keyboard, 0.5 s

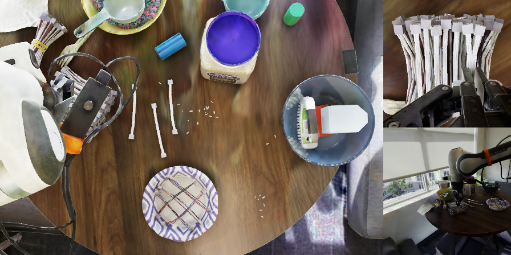R -267 783 68, 1 100 0, -47 0 -88, 9. Camera 852, -3 100 5, 100 3 0

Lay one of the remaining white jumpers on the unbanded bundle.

> d9 r13 s2 e1 z9
